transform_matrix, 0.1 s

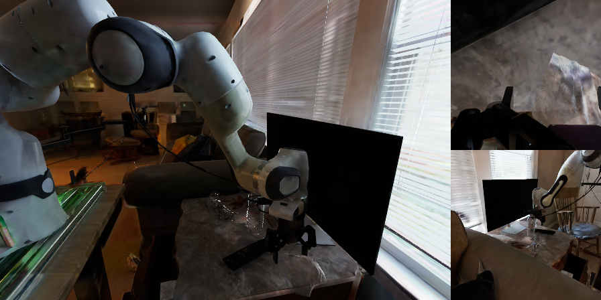R 667 -108 35, -2 -16 -99, 99 -15 0, 88. Camera 359 -484 509, 25 93 -27, 97 -26 1
matrix: 0.145 0.989 -0.019 0.667 0.977 -0.146 -0.157 -0.108 -0.158 0.004 -0.987 0.035; gripper: 0.088

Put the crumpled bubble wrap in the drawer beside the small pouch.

matrix: 0.161 0.987 0.008 0.675 0.971 -0.156 -0.180 -0.111 -0.177 0.037 -0.984 0.025
